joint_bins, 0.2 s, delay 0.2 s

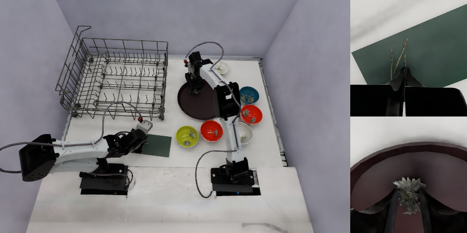R joints 20 142 121 -52 0 -3, 485 -128 20, 28 11 -95, 39 -92 1, 34. L joints -61 59 17 -11 -22 -27, 147 134 21, 59 -30 -75, -46 -89 0, 0. Camera -199 -21 976, 47 0 -88, 4 -100 2

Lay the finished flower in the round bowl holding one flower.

130 105 116 128 124 123 77 128 117 135 124 142 140 0
